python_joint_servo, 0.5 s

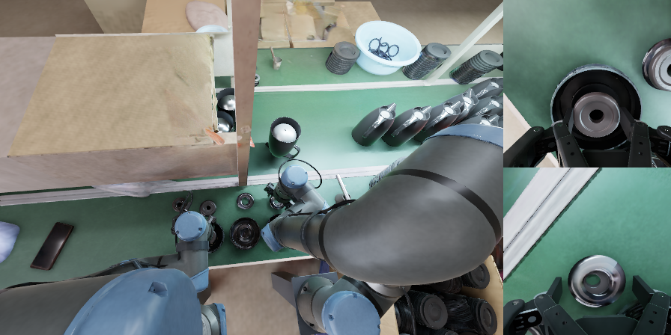R joints -60 -114 -144 -11 90 75, 370 -185 15, 0 0 -100, -71 -71 0, 88. L joints -89 -104 -159 -7 90 -60, 252 120 37, 0 0 -100, 87 -50 0, 61. Camera 162 -2 896, 40 -9 -91, -10 -99 5
right.servo_j([-1.044, -1.997, -2.518, -0.192, 1.568, 1.303])
right.gripper.move(0.088)
left.servo_j([-1.557, -1.811, -2.776, -0.127, 1.571, -1.050])
left.gripper.move(0.061)

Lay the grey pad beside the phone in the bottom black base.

right.servo_j([-1.044, -1.999, -2.518, -0.192, 1.568, 1.303])
right.gripper.move(0.044)
left.servo_j([-1.557, -1.849, -2.780, -0.084, 1.571, -1.050])
left.gripper.move(0.082)
